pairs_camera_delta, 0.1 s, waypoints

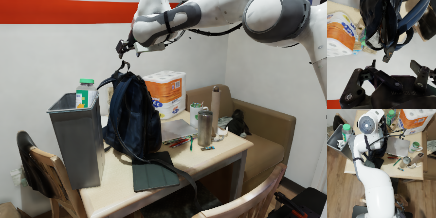R -165 -247 956, -43 45 78, -79 24 -57, 88. Camera 603, -3 -93 -36

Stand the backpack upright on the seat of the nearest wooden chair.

position x=-19 y=+15 z=+31 rotation rx=+0.3 ry=-0.3 rz=+0.1
